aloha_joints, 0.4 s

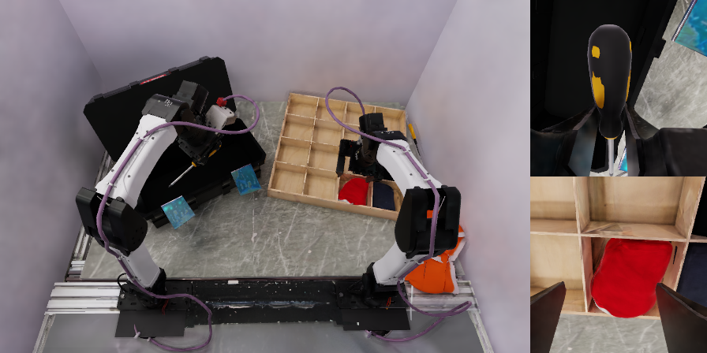R joints 3 95 72 -46 2 14, 345 -284 100, 36 -1 -93, -18 -98 -6, 86. L joints -21 99 103 -74 6 23, 334 175 216, 29 -22 -93, -70 -71 -5, 25. Camera -178 11 956, 52 -2 -86, -1 -100 1
[-0.364, 1.725, 1.805, -1.288, 0.103, 0.404, 0.28, 0.054, 1.650, 1.251, -0.809, 0.031, 0.237, 0.97]

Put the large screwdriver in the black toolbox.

[-0.303, 1.635, 1.607, -1.123, -0.130, 0.754, 0.00, 0.038, 1.654, 1.211, -0.810, 0.080, 0.227, 0.98]
